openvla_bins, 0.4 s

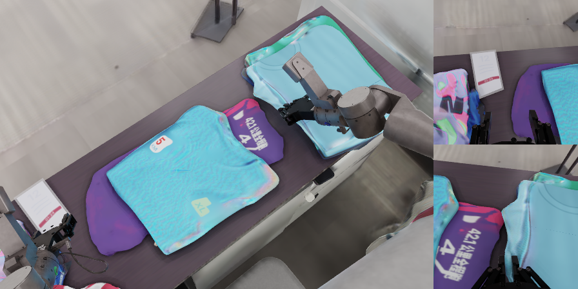R 170 -88 1014, -44 -10 89, 72 -62 29, 9. L -315 161 778, -23 -22 95, 85 -51 9, 56. Camera 943, 0 -43 -90

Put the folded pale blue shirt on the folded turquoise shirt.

112 134 112 128 128 126 0 128 128 128 128 128 128 203
